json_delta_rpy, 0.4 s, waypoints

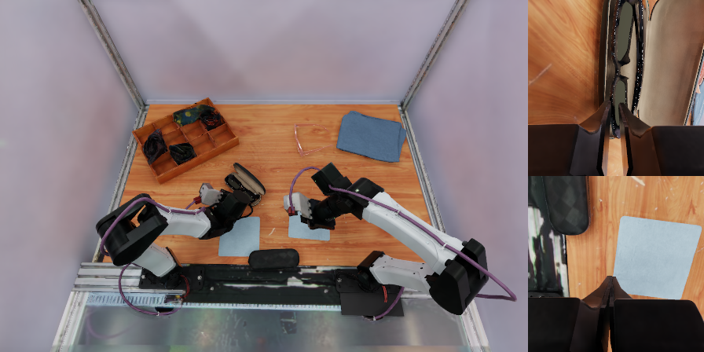R 132 -126 124, -4 53 -84, 100 6 -2, 0. L 270 96 28, 82 -3 -58, 51 -44 74, 11. Camera -183 -6 952, 51 3 -86, 2 -100 -2

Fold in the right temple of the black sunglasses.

{"right": {"position": {"x": -0.1, "y": -0.1, "z": 0.0}, "rotation": {"roll": 0.0, "pitch": -0.1, "yaw": 0.0}}, "left": {"position": {"x": -2.5, "y": 6.9, "z": 15.3}, "rotation": {"roll": -0.5, "pitch": -1.6, "yaw": 1.1}}}
